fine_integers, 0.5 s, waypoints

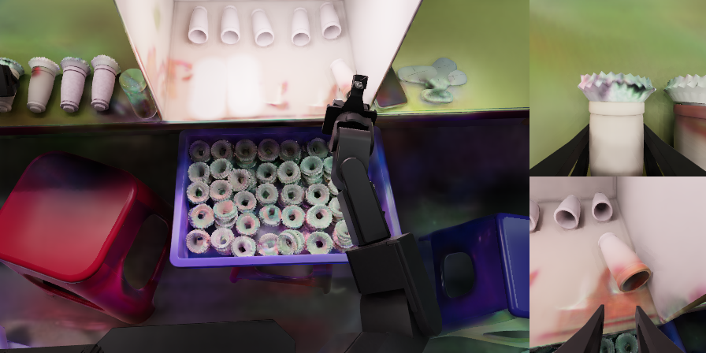R 597 -406 66, 87 -18 -46, -20 -98 1, 30. L 709 384 30, 59 2 -81, 5 -100 1, 46. Camera 107 -176 750, 42 -5 -91, -5 -100 3
59716,-40624,6581,25840,-2523,15710,2981,70855,38394,2996,-29778,-816,-9685,4621

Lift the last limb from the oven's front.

62690,-41174,4768,25753,-2623,15804,3036,70290,38392,3926,-29762,-804,-9744,6211
